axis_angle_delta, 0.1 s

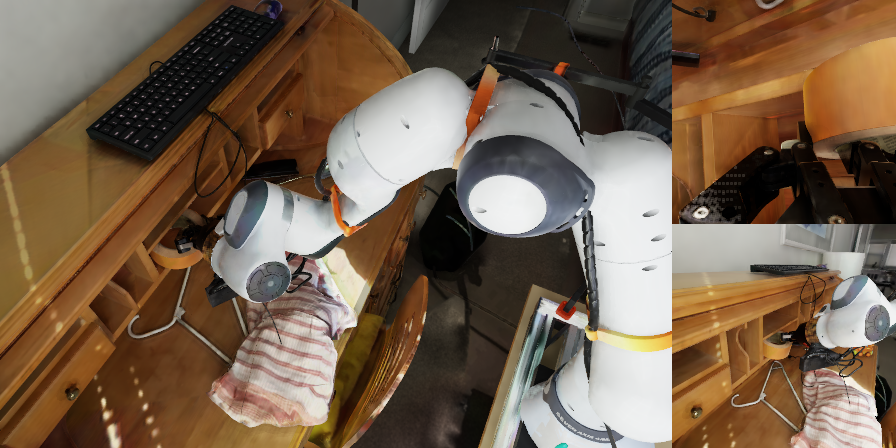R 767 20 203, 80 -36 -47, 46 88 11, 26. Camera 236 414 963, 29 -54 -79, -88 -47 0

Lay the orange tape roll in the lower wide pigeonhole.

position: 1.3 0.3 -0.2; rotation: 0.19 0.81 0.55 1.7; gripper: 0.0
